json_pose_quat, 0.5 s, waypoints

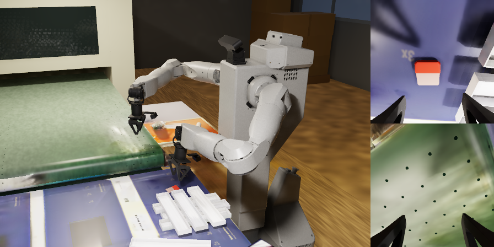R 525 -251 193, 0 0 -100, 48 88 0, 62. L 412 83 76, 16 3 -99, -16 99 0, 63. Base. Camera 887 1660 936, -29 -89 -34, -95 31 0
{"right": {"position": [0.525, -0.251, 0.193], "rotation": [0.002, -0.246, -0.969, 0.000], "gripper": 0.062}, "left": {"position": [0.412, 0.083, 0.076], "rotation": [0.079, -0.078, 0.994, 0.007], "gripper": 0.063}, "base": [0.000, 0.000, 0.000]}

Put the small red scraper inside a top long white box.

{"right": {"rotation": [0.002, -0.245, -0.969, 0.000], "gripper": 0.061}, "left": {"position": [0.418, 0.075, 0.044], "rotation": [0.086, -0.077, 0.993, 0.007]}, "base": [0.000, 0.000, -0.001]}
